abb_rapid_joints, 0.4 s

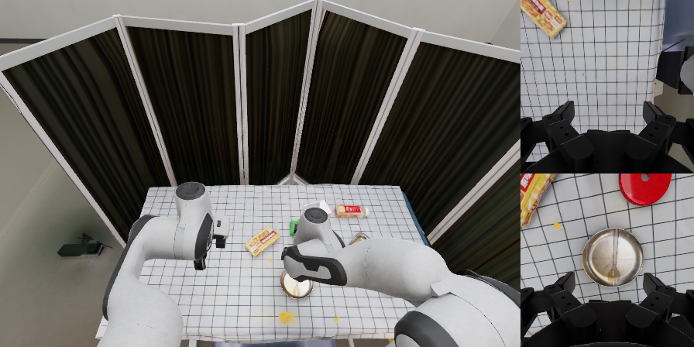R joints 38 -8 -15 -154 1 145 -13, 369 -83 139, -4 3 -100, -17 -99 -2, 85. L joints 0 -40 -1 -154 1 114 44, 329 250 303, -1 3 -100, -100 1 1, 85. Camera -63 78 1123, 68 0 -74, 2 -100 2
T_ROB_R: MoveAbsJ [38.3,-7.9,-15.5,-153.7,0.7,144.7,-12.7], vmax, fine, tool0;
T_ROB_R: g_MoveTo 84.8;
T_ROB_L: MoveAbsJ [0.2,-40.4,-1.1,-154.2,1.1,113.5,44.5], vmax, fine, tool0;
T_ROB_L: g_MoveTo 85.0;

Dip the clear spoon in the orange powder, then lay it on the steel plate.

T_ROB_R: MoveAbsJ [38.2,-9.2,-15.7,-154.8,-2.4,143.8,-9.5], vmax, fine, tool0;
T_ROB_R: g_MoveTo 84.6;
